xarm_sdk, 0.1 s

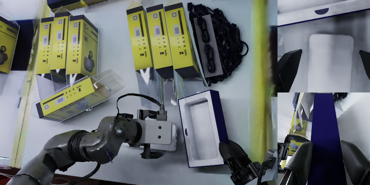R 167 -222 70, 79 56 -23, 9 -49 -87, 37. L 177 -68 49, 1 -46 -89, -100 -2 0, 79. Camera 150 -196 717, 19 28 -94, 8 -96 -27
right.set_servo_cartesian([166.6, -221.6, 69.8, -104.8, -26.0, -47.9])
right.set_gripper_position(388)
left.set_servo_cartesian([176.7, -68.2, 48.8, 179.7, -27.5, -88.7])
left.set_gripper_position(824)

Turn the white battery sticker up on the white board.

right.set_servo_cartesian([166.7, -222.0, 69.7, -104.8, -26.0, -47.9])
right.set_gripper_position(625)
left.set_servo_cartesian([176.1, -71.8, 46.6, 179.8, -27.5, -89.7])
left.set_gripper_position(834)
